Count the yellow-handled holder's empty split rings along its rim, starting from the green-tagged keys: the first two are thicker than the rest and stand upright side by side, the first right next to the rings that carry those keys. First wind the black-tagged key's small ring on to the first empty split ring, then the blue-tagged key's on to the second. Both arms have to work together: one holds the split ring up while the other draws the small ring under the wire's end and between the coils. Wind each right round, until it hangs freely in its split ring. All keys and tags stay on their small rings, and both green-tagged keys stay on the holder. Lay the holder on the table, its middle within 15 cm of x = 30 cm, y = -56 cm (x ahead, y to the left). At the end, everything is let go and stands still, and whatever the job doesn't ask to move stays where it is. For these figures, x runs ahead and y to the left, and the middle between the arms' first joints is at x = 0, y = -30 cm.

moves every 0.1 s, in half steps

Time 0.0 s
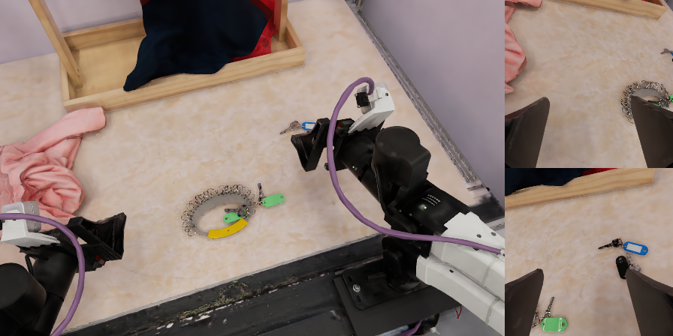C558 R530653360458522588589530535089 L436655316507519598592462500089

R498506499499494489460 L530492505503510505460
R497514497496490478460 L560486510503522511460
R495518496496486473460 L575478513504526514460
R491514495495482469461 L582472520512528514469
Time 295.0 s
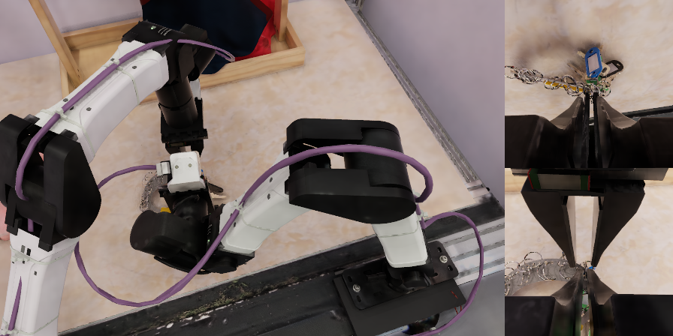C558 R473666347495514599600495506006 L472662351502600497600499509016

L503514505
L503508505
L501504503
hold
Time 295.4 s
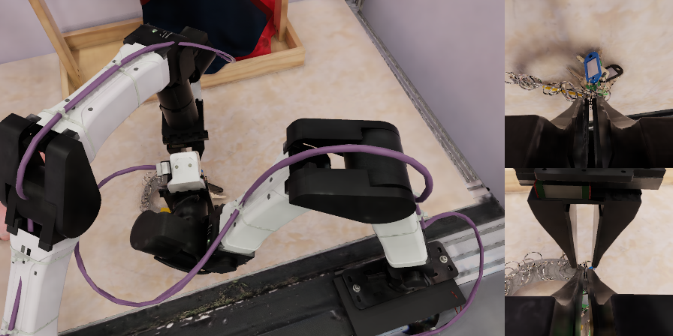C558 R473666347495514599600495506006 L473664352502600498600498509016

hold
hold
hold
hold
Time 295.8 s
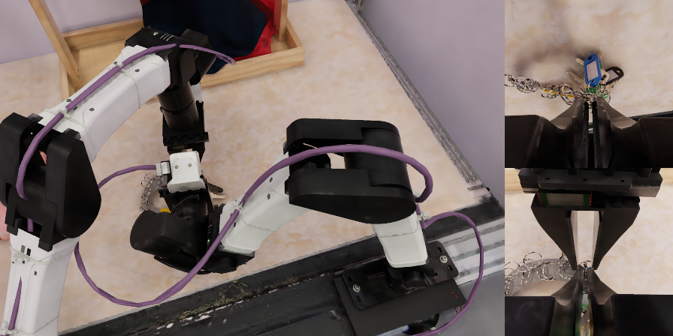C558 R473666347494515599600495506006 L473665352502600498600498509016

L500492500
L500488500
L500488500
L500488500
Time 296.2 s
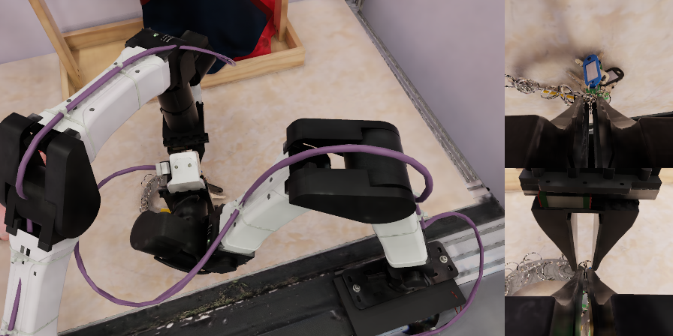C558 R473667347494515599600495507006 L473665352502600498600498509016

L500488500
L500492500
hold
hold
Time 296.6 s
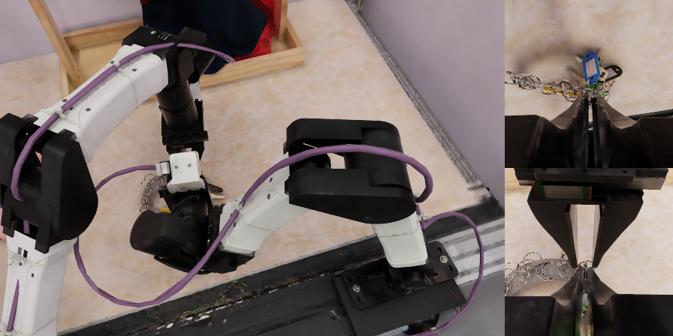C558 R473667347494515599600495507006 L473664352503600499600498509016

hold
hold
L500502500498500499484
L500502500498500499484
L500502500498500499491
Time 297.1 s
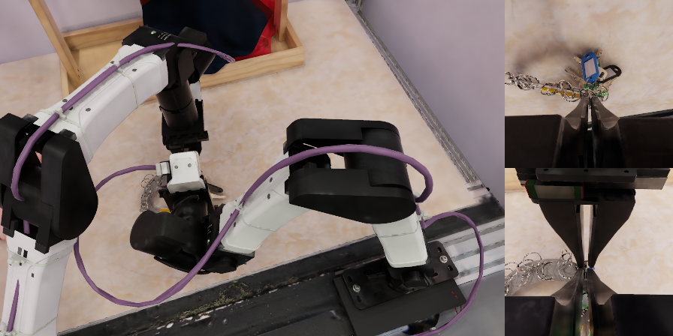C558 R473667347494515599600495507006 L473664352503600499600497509006

L498502499498500499495
L498502499498500499495
L498502499498500499495
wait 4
R502498501500502500514
R502498501500502500508
R502498501500502500506
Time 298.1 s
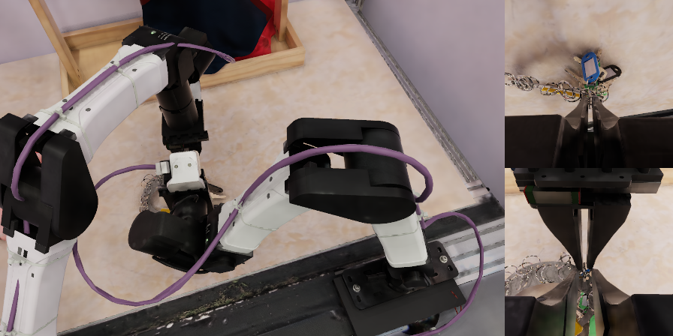C558 R473666347496514599600496505014 L473664352503600499600497509006

R501504498
R499508497
R499506497
R496506499
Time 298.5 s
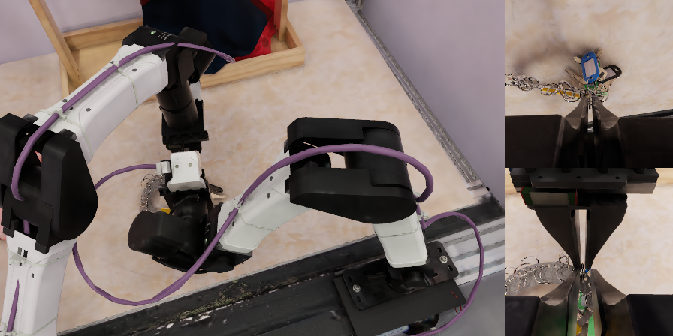C558 R474666347497513599600496504013 L473664352503600499600497509006

R497504491
R495500484
R502492467497496491500
R507482450495494484500
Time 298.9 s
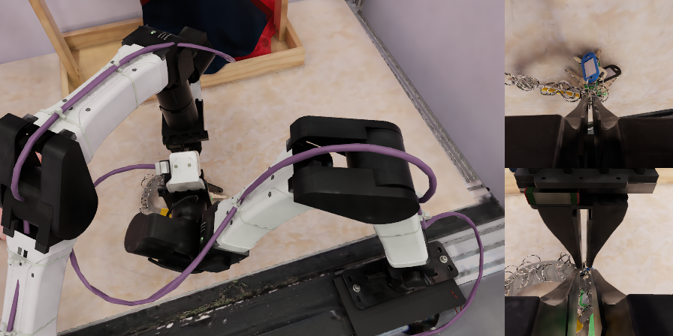C558 R473665345496515599600495504013 L473664352503600499600497509006

R527474448492486479500
R554474456489480476500
R578484485486470483500
R577494503483462493500
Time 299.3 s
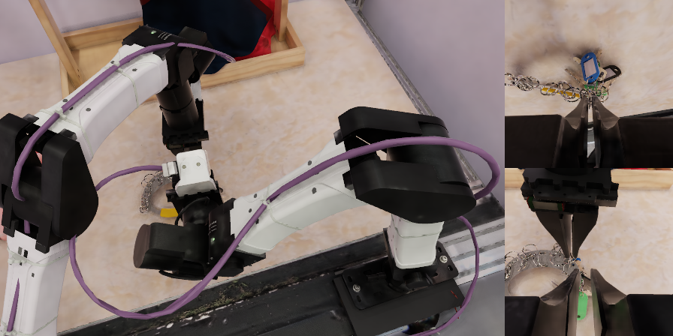C558 R481658340489519598599491513013 L473664352503600499600497509006

R562502511480454502500
R536494511482448511500
R521492513484444512500 L500500500505502504495
R514494509487440508500 L502500501511504506495
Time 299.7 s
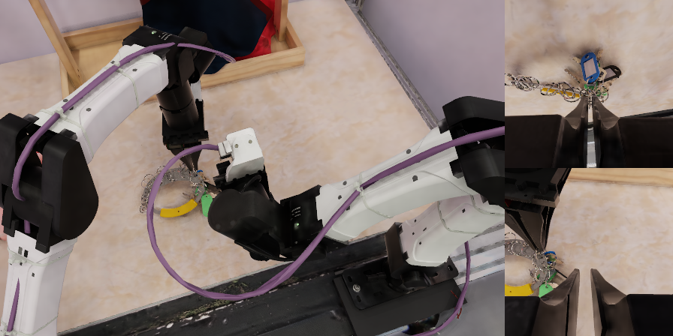C558 R493656343471527592595498531013 L473664352503600499600497509006

R505506506489434501500 L501498498520510510495
R501516503492430493500 L501494496529514513495
R499524497495428488500 L506478500542518513495
R498526493496424486500 L512462510551520512495
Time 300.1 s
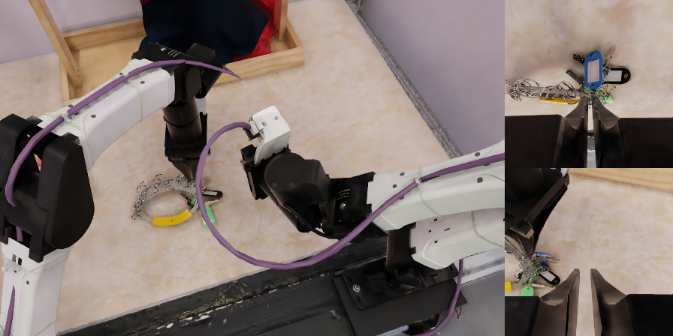C558 R499655348451531582586501551013 L473668348496600504600504503006

R495526488498422487500 L510458520556520509495
R499530485499420485500 L509464524556520507495
R501538477497418482500 L509472524555520507495
R503542471495416482500 L509472524555520505495
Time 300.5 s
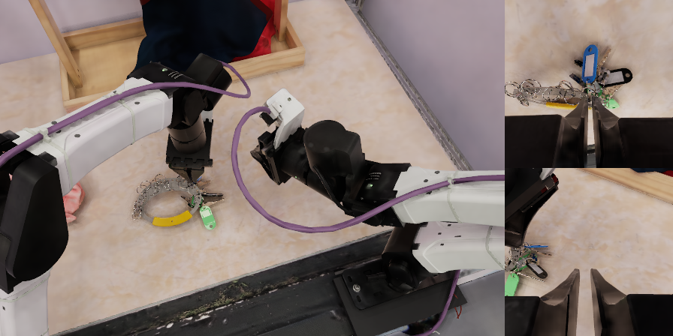C558 R503655353435533568572499570013 L473666345493597523599509493006

R503542470495414482500 L511470526556520503495
R503538465495414484500 L511468526556520503495
R501530465493412487500 L512464527556522501495
R498518468496412492500 L515464526557522499495
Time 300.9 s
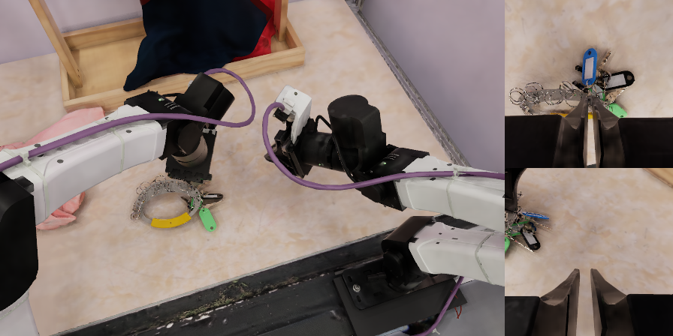C558 R508660355423543547551497586013 L473667343494591540598513484006

R496506473497414497500 L516464524558522497495
R500506473496416499500 L516462524558522495495
R494506467485430501500 L517460524559522493495
R488500465477444505500 L517462524557522491495
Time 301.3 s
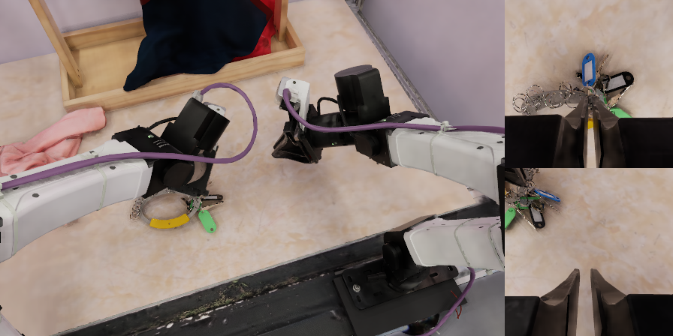C558 R510662357416549523526500597013 L474667341501583556595517474006

R477502459463464505500 L518462522558522489495
R473504460453478504500 L518460522556522488495
R473502466447492502500 L518460522557520486495
R472500470443498501500 L519460521557520485495
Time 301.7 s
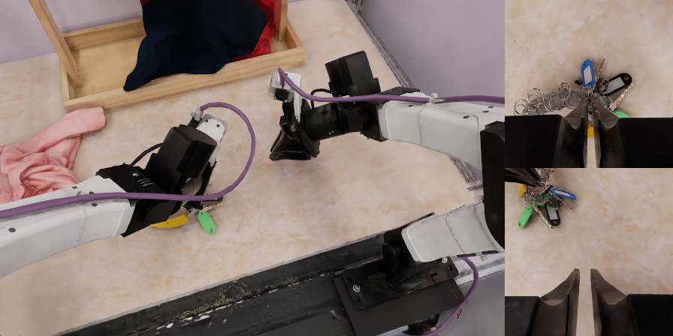C558 R509662356417554510522517596013 L474668339510571569592520466006

R470498469439502500500 L519460519559520481495
R469498471438504497500 L522452517559520479495
R469500471438506497500 L525440520561520473495
R471502474439508495500 L529434520560520471495
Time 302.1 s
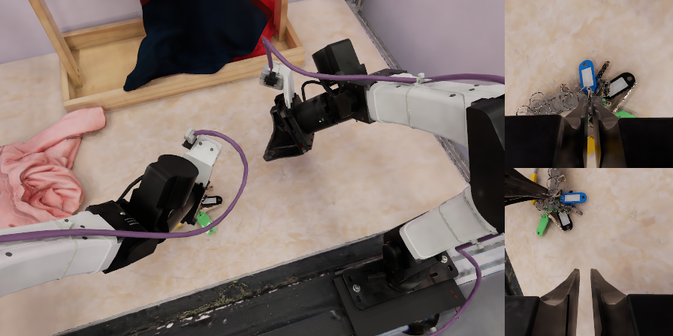C558 R506662354419559501529538588013 L472671337519559579589523461006

R471504474437510493500 L528434517560520469495
R470502476438512491500 L528432517561520467495
R471502480438514489500 L529430515561522465495
R471504480441514488500 L527430515560522464495
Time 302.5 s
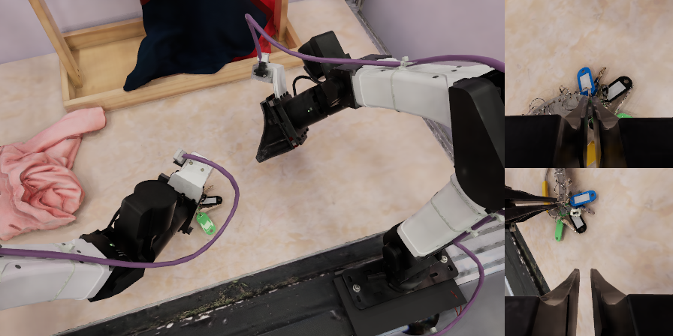C558 R503661353422563492538557573013 L472671336530542585587524457006

R473506481442516486500 L525434512560522464495
R473506481442516486500 L522432509560520462495
R470506482442516484500 L520428510550514468495
R469506484442516484500 L518422508541510471495
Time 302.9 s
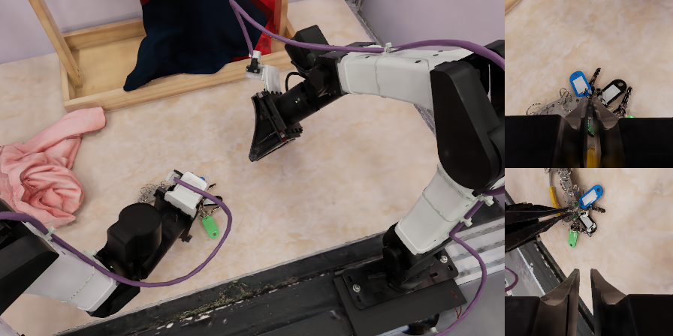C558 R500661353427566484550568554013 L473673335540527588585524454006

R469506484441516481500 L517414512533508475495
R470508482441518481500 L512424508528504479495
R470508482441518479500 L507440504522504484495
R471508480444518478500 L503448503519502485495
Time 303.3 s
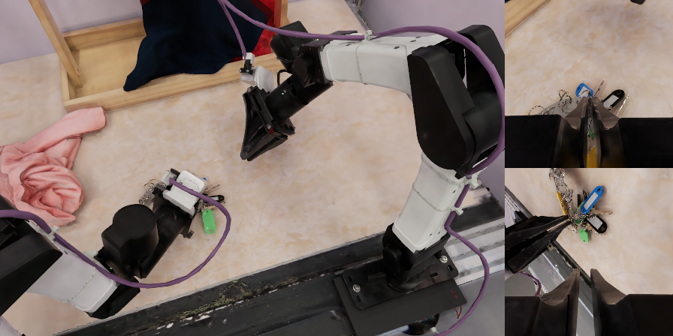C558 R497661352432569476562572531013 L475670336543520588586523453006

R470510482444520478500 L503452503517502486495
R470510482445520476500 L503456505514502488495
R470512482445520476500 L505462506514500490495
R469512484445520474500 L503470503511500493495
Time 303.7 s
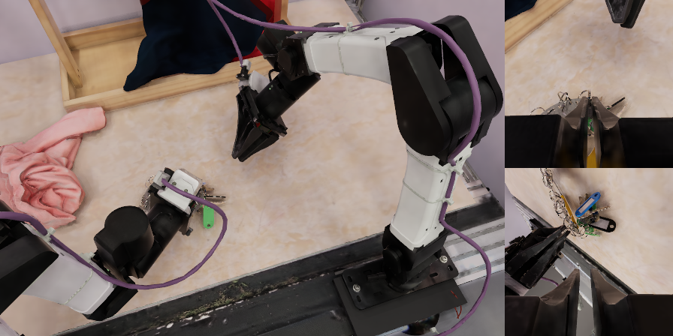C558 R493661352438571468573568509013 L475665337544513589586521454006

R469514484446520472500 L504484501506500495495
R470514482446522472500 L500498500
R470516482446522470500
R471518480447522469500 L501504498
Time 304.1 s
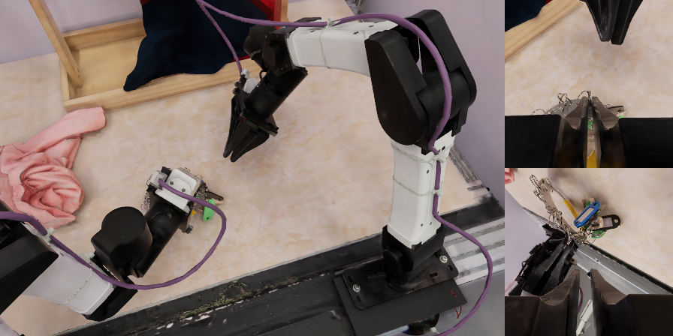C558 R489661352443572461581557487013 L475663337544510589587521455006

R470518482447522469500 L501506498
R470520482448522467500 L501506498
R471522480448524465500 L498506499
R471524480448524465500 L498506499
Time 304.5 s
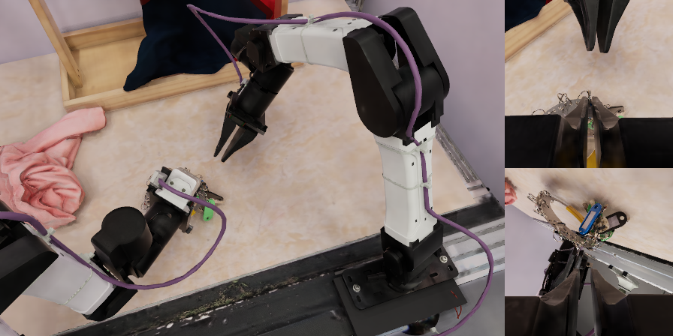C558 R485662352450573454586540469013 L475663337544510589587521455006

R472522474452522466500 L498504499
R475520473457520470500 L500506500
R481518475465514478500 L498506499
R486512472473508485500 L498506499
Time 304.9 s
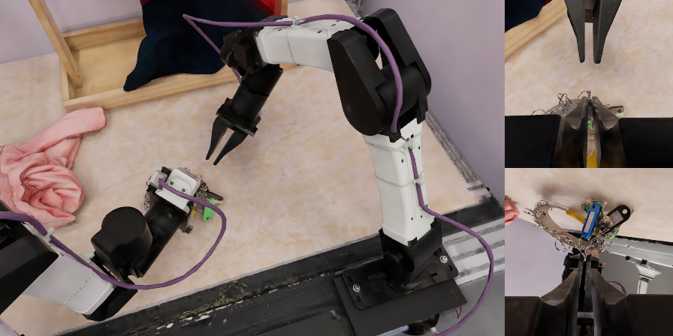C558 R482663351454573448587524456013 L475663337544510589587521455006

R486512472480504491500 L500504500
R487510469483502495500 L500506500
R485508468484500497500 L500504500
R486508470485500500500 L498504499
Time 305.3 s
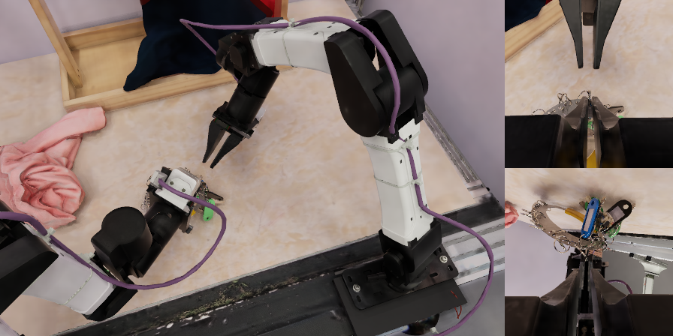C558 R481663349456572447587519454013 L475663337544510589587521455006

R491508476487500500500 L500504500
R494510479487500500500 L500504500
R496510480489498503500 L500504500
R496510480489498503500
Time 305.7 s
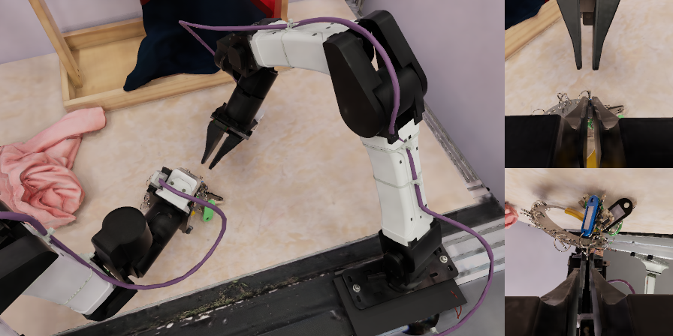C558 R480663348456572447587518454013 L475664337544511589587521454006

R496510480489498503500
R495508482491498503500
R494506486491498503500
R494504492492500504500
